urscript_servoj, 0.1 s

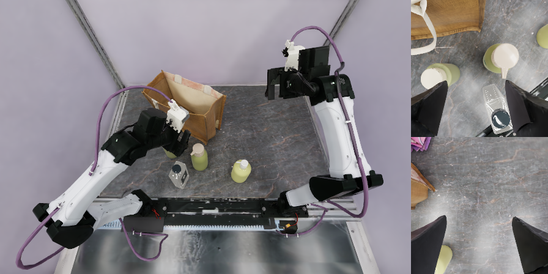R joints 8 87 110 -63 0 0, 372 -246 354, 76 13 -64, 17 -99 0, 86. L joints -39 60 69 -51 0 2, 217 134 262, 57 -47 -67, -65 -76 -2, 77. Camera -114 19 864, 49 2 -87, 0 -100 -2
servoj([0.1480, 1.5211, 1.9188, -1.0919, -0.0046, -0.0004]) # right
rq_move(0) # right
servoj([-0.6748, 1.0449, 1.2111, -0.8943, -0.0038, 0.0435]) # left
rq_move(26) # left

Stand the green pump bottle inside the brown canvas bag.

servoj([0.1475, 1.5267, 1.9256, -1.0895, -0.0035, 0.0016]) # right
servoj([-0.7514, 1.0106, 1.1145, -0.7844, 0.0012, 0.0262]) # left
rq_move(28) # left
